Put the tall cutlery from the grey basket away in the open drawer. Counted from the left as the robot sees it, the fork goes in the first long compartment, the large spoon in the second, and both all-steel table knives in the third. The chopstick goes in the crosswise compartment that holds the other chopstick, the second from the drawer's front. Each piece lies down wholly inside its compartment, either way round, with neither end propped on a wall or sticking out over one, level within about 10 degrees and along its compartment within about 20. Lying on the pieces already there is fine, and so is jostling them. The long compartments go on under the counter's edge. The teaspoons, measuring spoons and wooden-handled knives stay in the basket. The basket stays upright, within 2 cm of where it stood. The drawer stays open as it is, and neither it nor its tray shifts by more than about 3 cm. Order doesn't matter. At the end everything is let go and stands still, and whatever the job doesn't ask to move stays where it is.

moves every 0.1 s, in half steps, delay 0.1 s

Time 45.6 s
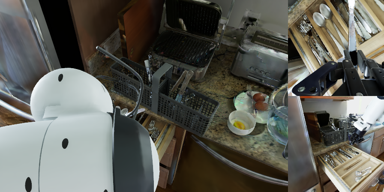C549 R462695382514589543549531419018e479560279

R511544477486470487490
R510544478487470485490
R510544478487470485490
R512544479486470487490
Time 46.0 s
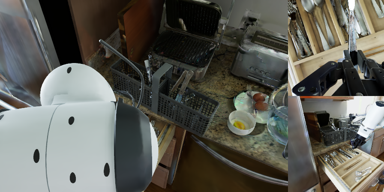C549 R464705376515592537570516431018e479561286

R512544479486470487490
R514546485489470486490
R518550491490470484490
R528548520495480487490
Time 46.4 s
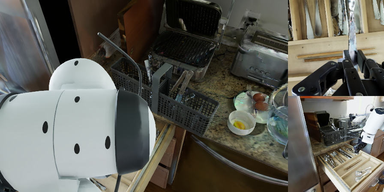C549 R467715371518593532585501448017e479564295

R531544546502490487490
R527532546503494490490
R521528543503496493490
R527524551506498492490
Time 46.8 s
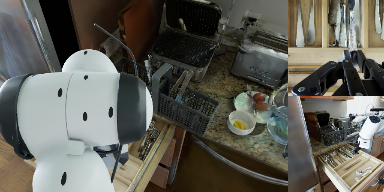C549 R473723379523591533588495453017e478569307

R526524552508500493490
R519534540506500496490
R514528531506500496490
R514526527
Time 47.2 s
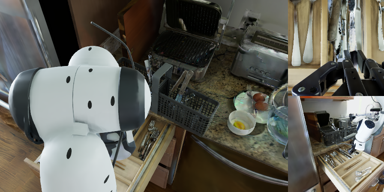C549 R478728388527588538588493453017e478573315

R508520520501500498490
R505518513503500499490
R503518508
R501518507
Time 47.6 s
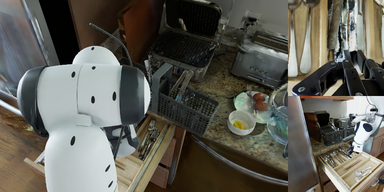C549 R479732390528588540588493453017e478577320

R504516506501500498490
R504514506
R502516505
R501514507503500499490
